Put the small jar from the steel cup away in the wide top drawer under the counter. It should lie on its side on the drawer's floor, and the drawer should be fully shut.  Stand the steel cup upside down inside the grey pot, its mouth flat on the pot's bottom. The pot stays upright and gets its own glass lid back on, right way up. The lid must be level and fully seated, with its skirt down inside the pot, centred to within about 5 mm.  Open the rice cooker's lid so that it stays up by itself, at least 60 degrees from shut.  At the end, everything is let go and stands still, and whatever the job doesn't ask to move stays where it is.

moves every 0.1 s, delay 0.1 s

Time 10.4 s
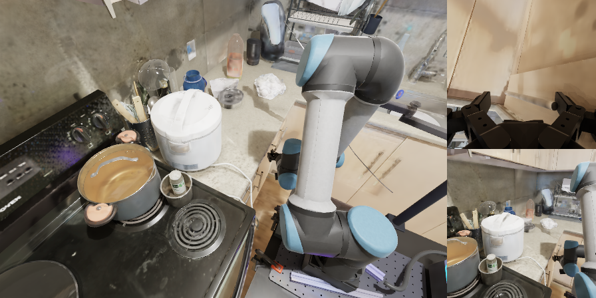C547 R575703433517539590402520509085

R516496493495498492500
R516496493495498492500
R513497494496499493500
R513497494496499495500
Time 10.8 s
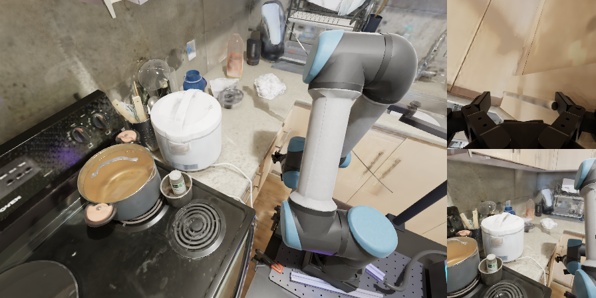C547 R580703430518544588405530505085

R514498494496499495500
R516497493495499495500
R516498493496499495500
R516497492496499495500
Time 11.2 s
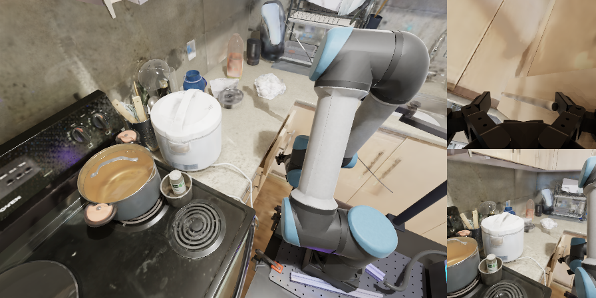C547 R585702428520547586407536502085

R517498492496499495500
R513497494496499496500
R513498494498499497500
R514497494
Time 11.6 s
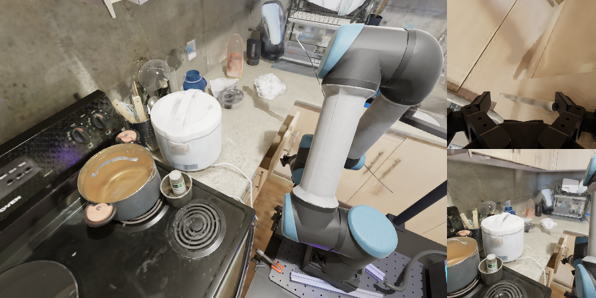C547 R590702425521551584409541498085

R516498493499500498500
R516498493499500498500
R516497493499500497500
R517497492
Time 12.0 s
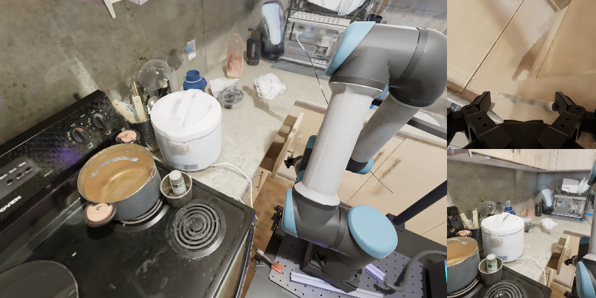C547 R594702422521552583410543497085

R516497492500500497500
R516498493
R511498496
R506498499
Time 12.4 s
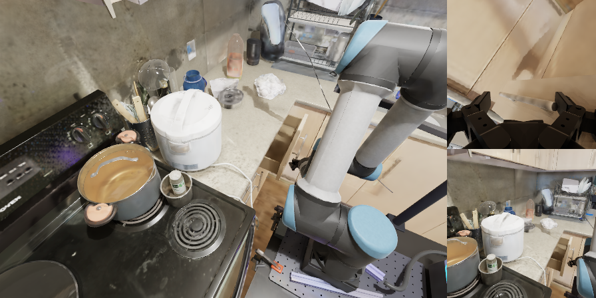C547 R600702419522551583411545496085

R502498501
R501498501
R498498496
R496498490
R493499486
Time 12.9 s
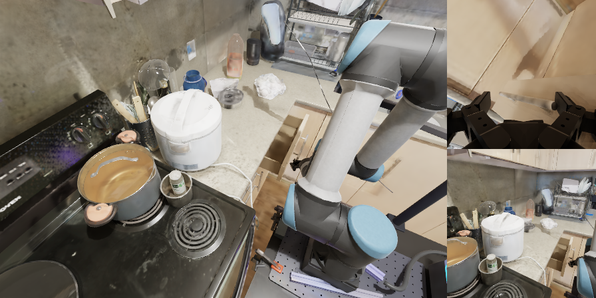C547 R600701419523551583411545496085

R493499487
R493499488
R496499493
R498499497
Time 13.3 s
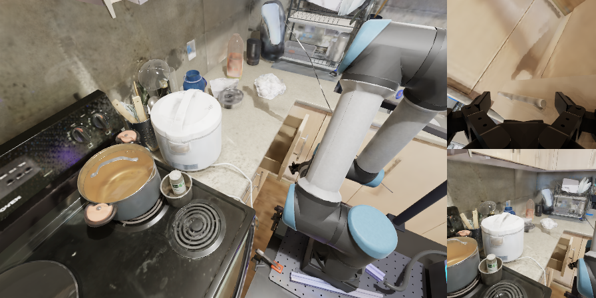C547 R597701413523551583411545497085

R496479490
R492459479
R494465482
R498485493
